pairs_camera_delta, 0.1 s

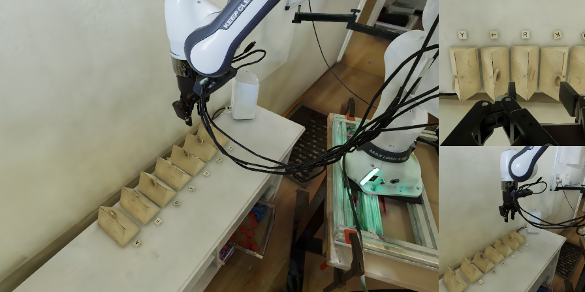R -77 -88 764, 0 67 74, -60 59 -53, 54. Camera 764, 0 -66 -75

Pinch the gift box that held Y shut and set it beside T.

position x=-1 y=+1 z=+1 rotation rx=+0.0 ry=+0.0 rz=-0.1 grip=+1
